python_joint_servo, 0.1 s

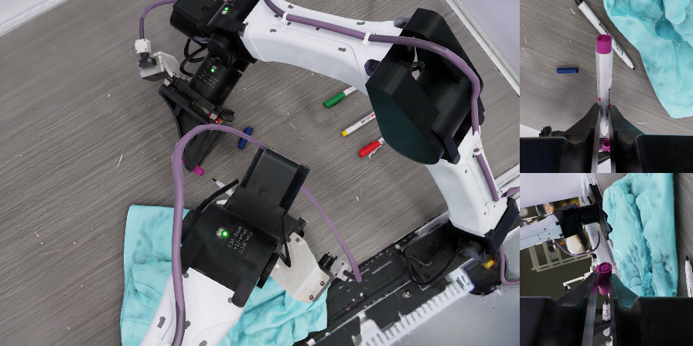R joints 23 131 103 -55 -69 9, 321 10 131, -33 88 -35, 11 -33 -94, 13. L joints -60 103 87 -61 3 100, 218 -22 136, 6 -22 -97, -33 92 -23, 9. Camera 146 0 759, 16 -10 -98, -53 -85 0
right.servo_j([0.402, 2.291, 1.798, -0.952, -1.205, 0.152])
right.gripper.move(0.013)
left.servo_j([-1.052, 1.800, 1.513, -1.061, 0.049, 1.740])
left.gripper.move(0.009)

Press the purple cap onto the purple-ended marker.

right.servo_j([0.403, 2.281, 1.782, -0.940, -1.189, 0.149])
right.gripper.move(0.000)
left.servo_j([-1.036, 1.799, 1.512, -1.066, 0.042, 1.761])
left.gripper.move(0.000)
